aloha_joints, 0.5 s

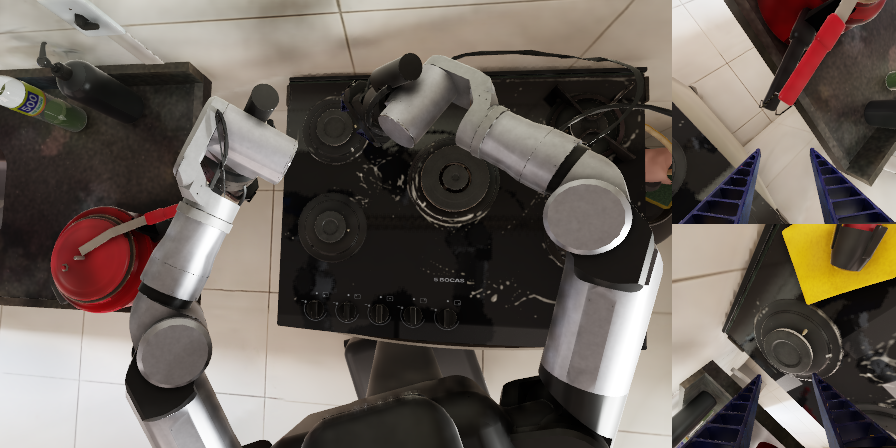R joints -104 -53 101 -69 -120 42 9, 567 -101 83, 38 31 -87, -84 -28 -46, 53. L joints -117 30 -99 -48 94 99 -79, 511 178 176, 10 54 -84, 76 50 42, 52. Camera 280 -100 896, 11 12 -99, -31 -94 -15
[-2.043, 0.519, -1.724, -0.838, 1.647, 1.731, -1.386, 0.50, -1.820, -0.924, 1.761, -1.210, -2.102, 0.728, 0.154, 0.51]

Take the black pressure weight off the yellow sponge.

[-2.043, 0.519, -1.724, -0.838, 1.647, 1.731, -1.386, 0.50, -1.842, -0.955, 1.759, -1.250, -1.966, 0.805, 0.296, 0.50]
